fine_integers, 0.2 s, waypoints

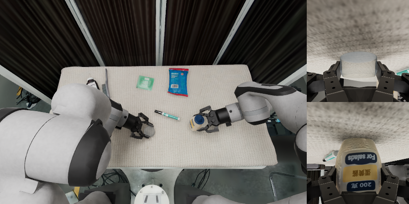R 407 -228 55, -20 88 -42, -98 -22 0, 60. L 365 23 22, -22 -79 -58, 96 -27 0, 52. Camera 163 -11 886, 39 2 -92, 4 -100 0
40724,-22827,5539,-17173,13731,10946,5995,36527,2317,2193,18955,14414,-9822,5235

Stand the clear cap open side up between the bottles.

40724,-22827,5540,-17197,13738,10929,8491,36527,2317,2193,18957,14414,-9813,8500
